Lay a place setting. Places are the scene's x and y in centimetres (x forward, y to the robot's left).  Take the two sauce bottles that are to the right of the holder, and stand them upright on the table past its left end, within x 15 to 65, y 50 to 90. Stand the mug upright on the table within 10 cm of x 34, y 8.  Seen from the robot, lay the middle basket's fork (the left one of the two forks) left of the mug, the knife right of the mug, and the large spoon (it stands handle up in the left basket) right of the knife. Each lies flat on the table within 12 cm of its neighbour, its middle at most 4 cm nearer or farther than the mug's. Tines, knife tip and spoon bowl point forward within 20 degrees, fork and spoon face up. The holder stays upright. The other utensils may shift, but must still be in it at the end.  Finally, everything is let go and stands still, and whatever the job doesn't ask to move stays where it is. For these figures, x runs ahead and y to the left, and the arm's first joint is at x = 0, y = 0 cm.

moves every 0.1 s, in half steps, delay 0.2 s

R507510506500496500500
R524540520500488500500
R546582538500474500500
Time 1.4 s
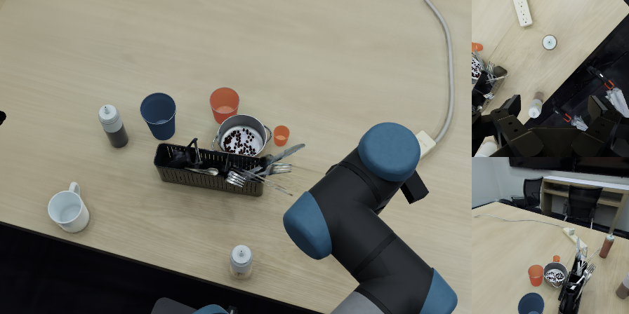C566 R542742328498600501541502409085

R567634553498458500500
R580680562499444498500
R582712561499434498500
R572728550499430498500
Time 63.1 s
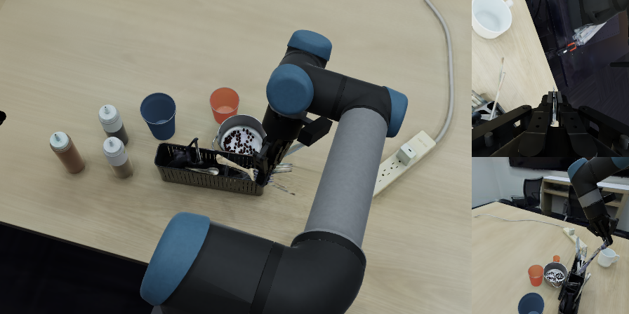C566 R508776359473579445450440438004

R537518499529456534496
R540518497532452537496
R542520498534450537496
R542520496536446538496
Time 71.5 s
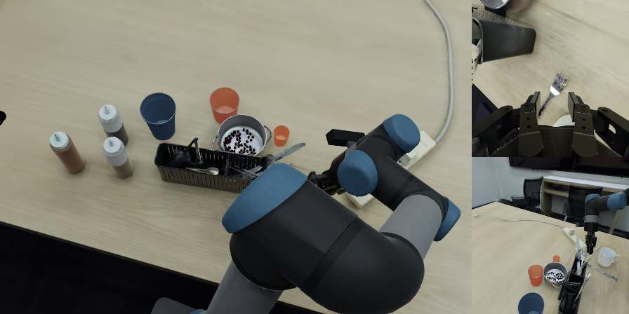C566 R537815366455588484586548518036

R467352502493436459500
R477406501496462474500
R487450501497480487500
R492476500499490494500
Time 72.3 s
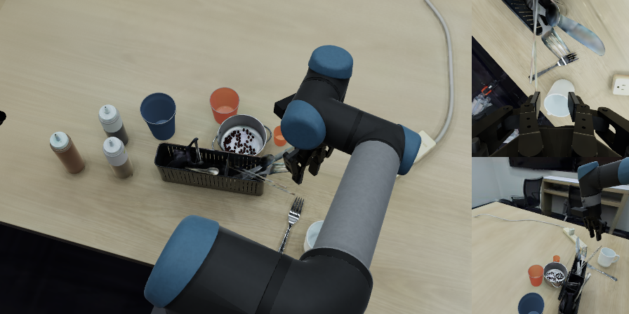C566 R531787367493594466580525554036

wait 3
R489504503499496498500
R460510513498486489500
R415516527499468479500
R365522539500450465500
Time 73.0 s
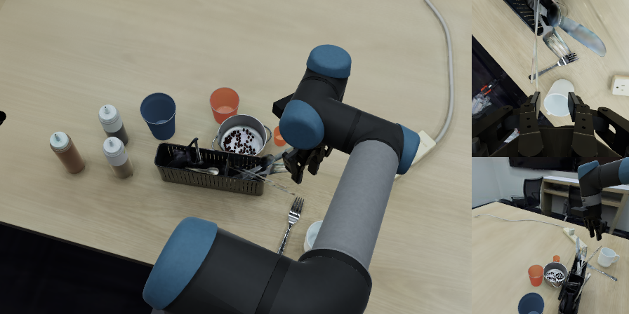C566 R530787367494594467579525556036

R316524546505434454500
R277524547509424447500
R254522539516420444500
R305516525515438456500
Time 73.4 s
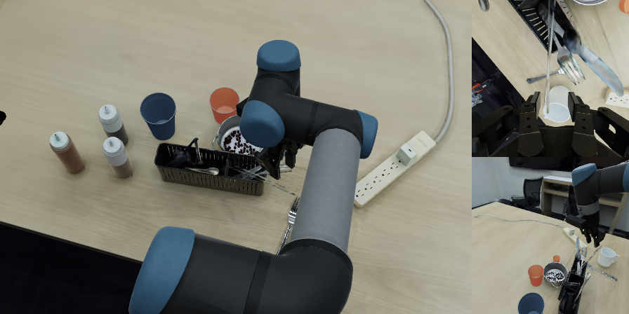C566 R516788371512594467570515569036

R309512516518442461500
R328508504518450467500
R358506501515458473500
R398506498511472482500
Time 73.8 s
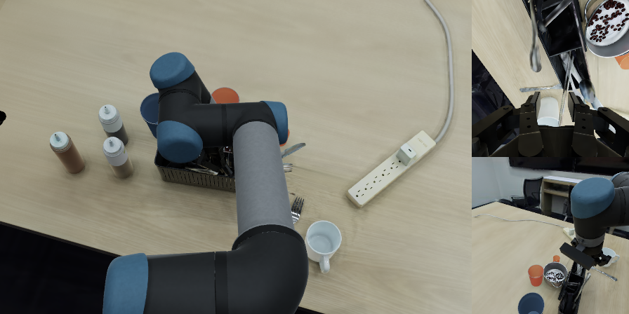C566 R490790375538590481549498587036

R437506497507482489500
R468506496503492495500
R486506499
R494506499
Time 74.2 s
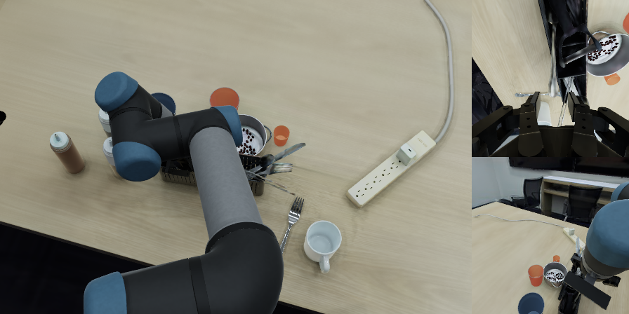C566 R476790375548587491535490593036

R498506500
R500506500
R500504498
hold
